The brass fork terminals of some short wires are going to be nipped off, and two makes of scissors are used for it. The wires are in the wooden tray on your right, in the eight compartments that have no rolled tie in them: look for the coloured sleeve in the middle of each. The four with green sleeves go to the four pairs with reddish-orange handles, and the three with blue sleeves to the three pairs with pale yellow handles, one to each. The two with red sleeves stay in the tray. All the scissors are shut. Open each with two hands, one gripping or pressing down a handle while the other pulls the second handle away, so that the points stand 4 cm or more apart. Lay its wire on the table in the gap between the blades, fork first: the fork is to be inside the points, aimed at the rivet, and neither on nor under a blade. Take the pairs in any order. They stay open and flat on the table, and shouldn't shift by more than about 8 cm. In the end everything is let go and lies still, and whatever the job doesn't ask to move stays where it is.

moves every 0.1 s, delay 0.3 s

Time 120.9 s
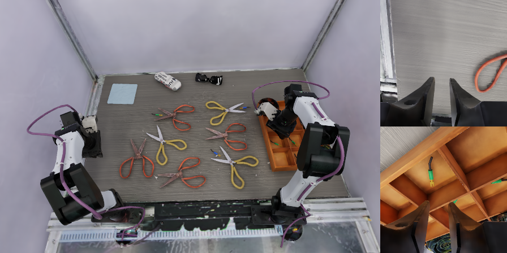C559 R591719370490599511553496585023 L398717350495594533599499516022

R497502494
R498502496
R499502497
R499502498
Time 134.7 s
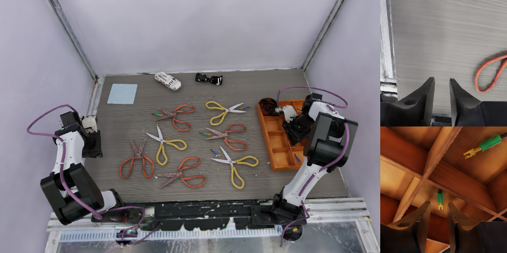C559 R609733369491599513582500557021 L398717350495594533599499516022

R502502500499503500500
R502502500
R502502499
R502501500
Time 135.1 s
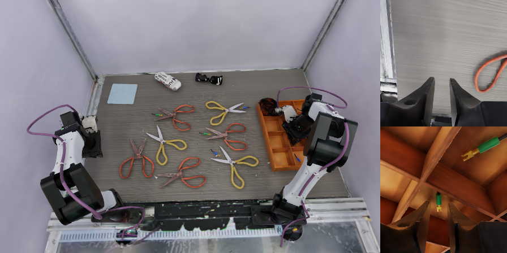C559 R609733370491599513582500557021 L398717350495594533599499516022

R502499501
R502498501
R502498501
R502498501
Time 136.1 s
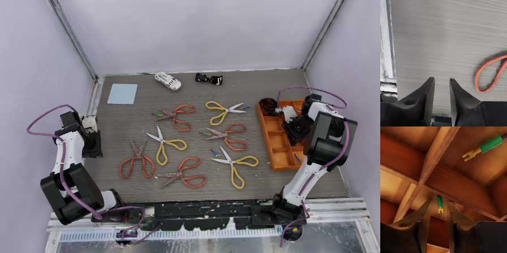C559 R609734369491599513584501555016 L398717350495594533599499516022

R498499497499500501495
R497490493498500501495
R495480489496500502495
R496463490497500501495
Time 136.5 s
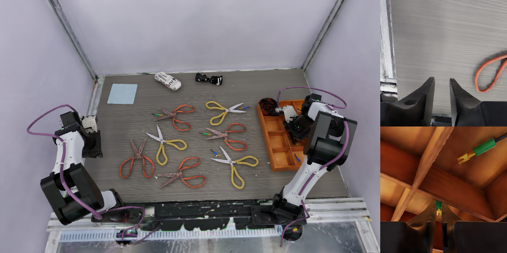C559 R610735370492599514584499555005 L398717350495594533599499516022

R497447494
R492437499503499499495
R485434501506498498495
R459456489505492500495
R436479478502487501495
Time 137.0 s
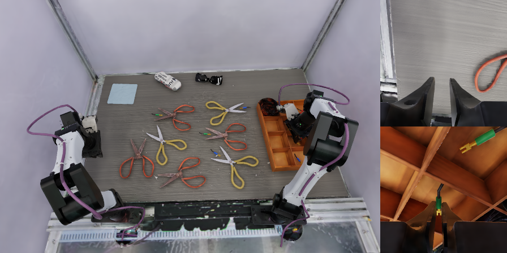C559 R609728370491599511584502554005 L398717350495594533599499516022

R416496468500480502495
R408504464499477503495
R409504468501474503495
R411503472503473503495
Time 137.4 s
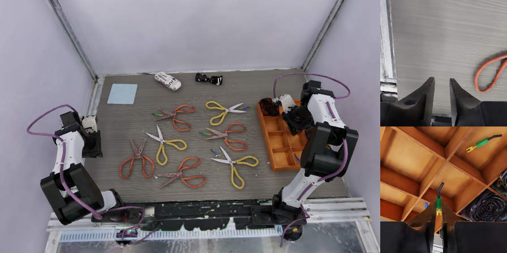C559 R598715369491598516578497562005 L398717350495594533599499516022

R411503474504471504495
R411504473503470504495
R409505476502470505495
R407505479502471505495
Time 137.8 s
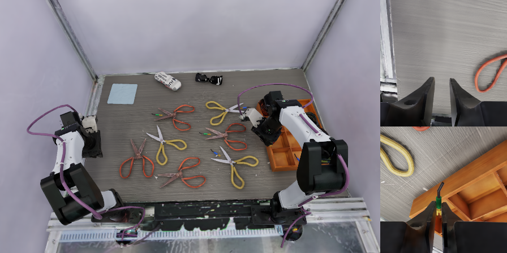C559 R569716358486598510555499583005 L398717350495594533599499516022

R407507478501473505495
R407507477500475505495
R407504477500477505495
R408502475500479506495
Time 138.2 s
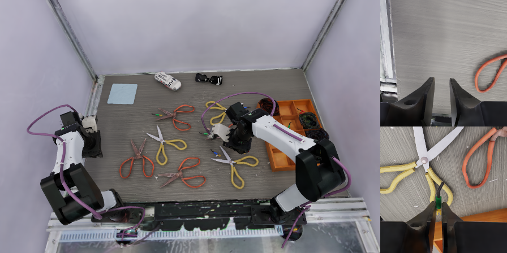C559 R540718350482598505522499598005 L398717350495594533599499516022

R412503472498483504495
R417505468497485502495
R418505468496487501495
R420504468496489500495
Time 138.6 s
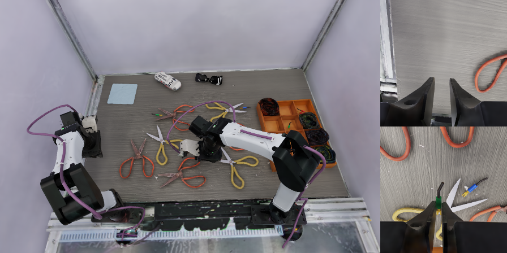C559 R512721342480598499494499600005 L398717350495594533599499516022

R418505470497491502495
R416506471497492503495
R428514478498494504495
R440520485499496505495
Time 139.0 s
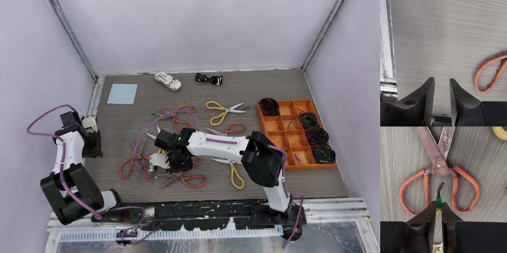C559 R483723333478597495478500597006 L398717350495594533599499516022

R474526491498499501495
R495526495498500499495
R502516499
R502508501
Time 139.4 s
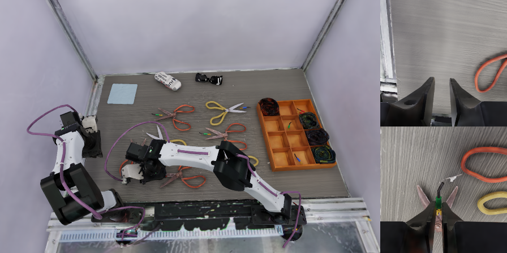C559 R460729327475597494470498595006 L398717350495594533599499516022

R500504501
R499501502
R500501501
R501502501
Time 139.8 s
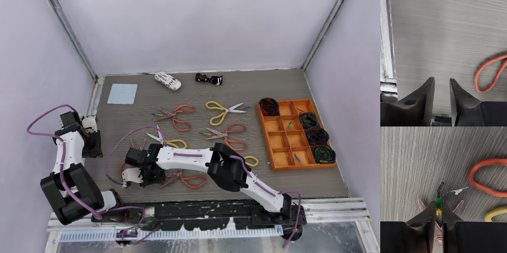C559 R460734326477597493470500595006 L398717350495594533599499516022

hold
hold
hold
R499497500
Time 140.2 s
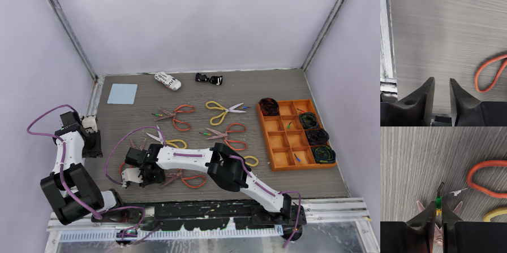C559 R460734326476597493470499595006 L398717350495594533599499516022

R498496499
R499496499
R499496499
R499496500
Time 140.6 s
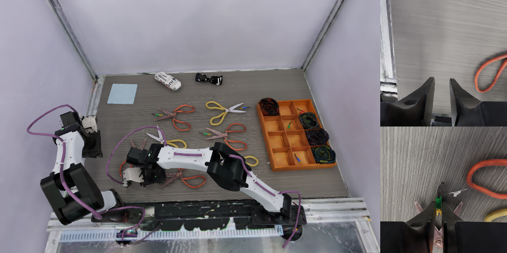C559 R460735327476597492471500596006 L398717350495594533599499516022

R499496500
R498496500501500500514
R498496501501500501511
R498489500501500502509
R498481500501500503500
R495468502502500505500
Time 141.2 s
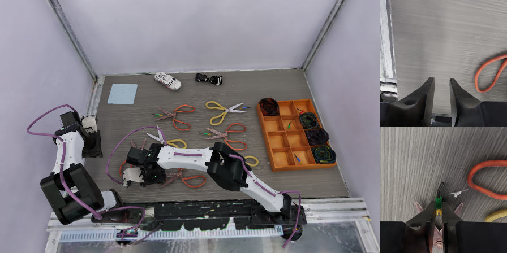C559 R460735326476597492471501596011 L398717350495594533599499516022

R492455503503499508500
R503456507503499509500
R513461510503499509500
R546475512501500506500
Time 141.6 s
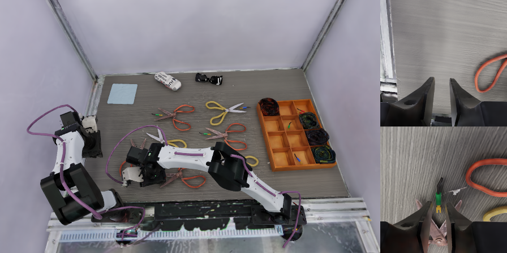C559 R459733326474596493471500596016 L398717350495594533599499516022

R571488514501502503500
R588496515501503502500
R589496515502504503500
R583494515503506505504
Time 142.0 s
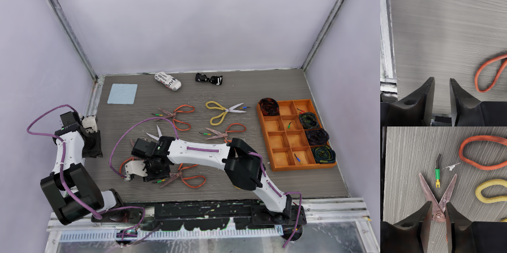C559 R467722328468595494472497596016 L398717350495594533599499516022

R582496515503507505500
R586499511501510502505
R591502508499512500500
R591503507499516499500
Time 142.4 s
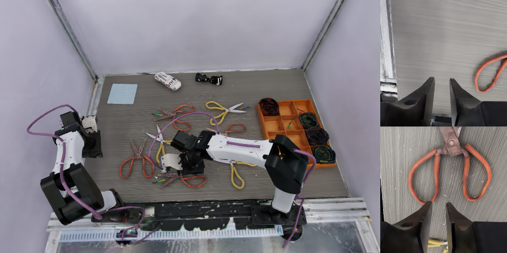C559 R499720332468595497482497598018 L398717350495594533599499516022

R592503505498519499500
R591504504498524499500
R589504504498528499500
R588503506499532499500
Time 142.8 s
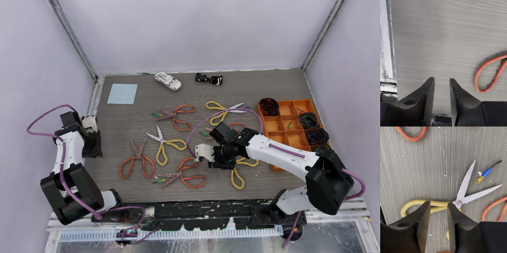C559 R528718337465593506502494600021 L398717350495594533599499516022

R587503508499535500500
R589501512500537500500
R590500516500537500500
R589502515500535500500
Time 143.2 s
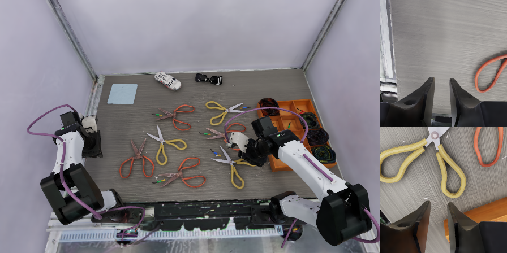C559 R557716342468592523539491592021 L398717350495594533599499516022

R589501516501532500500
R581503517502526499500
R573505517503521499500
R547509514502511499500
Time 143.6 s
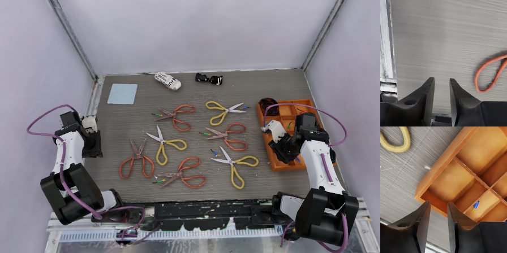C559 R587716345483592535577490563021 L398717350495594533599499516022

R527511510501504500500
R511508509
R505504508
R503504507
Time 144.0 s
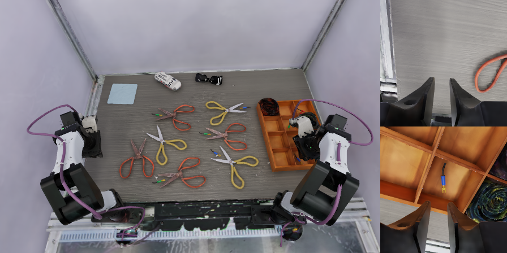C559 R608718347493592538591490541021 L398717350495594533599499516022

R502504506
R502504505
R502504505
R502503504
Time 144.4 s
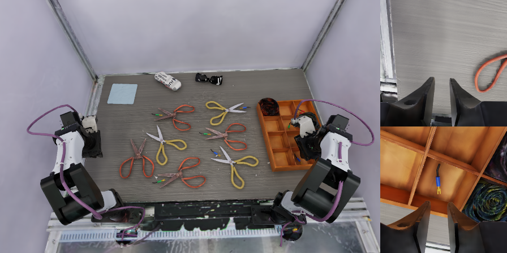C559 R609719348493592539591489541021 L398717350495594533599499516022

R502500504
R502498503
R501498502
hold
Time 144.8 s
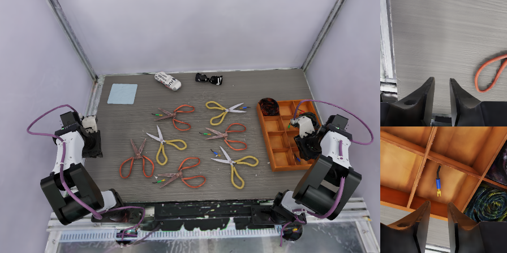C559 R609720349492592538590490542021 L398717350495594533599499516022

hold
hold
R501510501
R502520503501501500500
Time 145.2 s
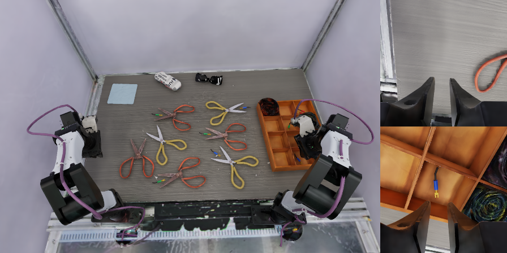C559 R609720350492592539590489543021 L398717350495594533599499516022

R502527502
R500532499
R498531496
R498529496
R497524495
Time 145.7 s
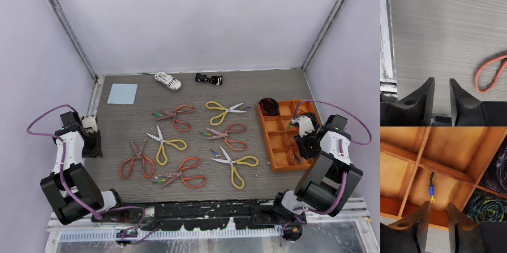C559 R610723351493591541590488543021 L398717350495594533599499516022

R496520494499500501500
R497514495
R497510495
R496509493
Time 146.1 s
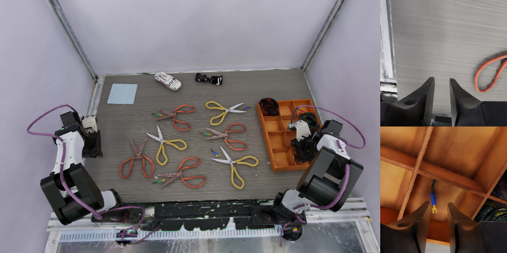C559 R610730351493591541590488543021 L398717350495594533599499516022

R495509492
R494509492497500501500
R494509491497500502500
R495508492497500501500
